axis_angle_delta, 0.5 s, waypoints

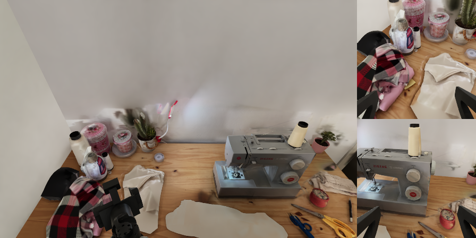R 391 -512 357, 97 13 -21, 14 -99 0, 89. L 459 267 284, 77 45 -46, 50 -87 -1, 89. Base. Camera 153 62 857, 79 0 -61, 1 -100 1

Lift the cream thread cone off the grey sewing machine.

right position: 0.0 0.0 0.0; rotation: 0.46 -0.60 -0.65 0.1
left position: 0.0 0.0 0.0
base: 2.5 -0.1 0.2
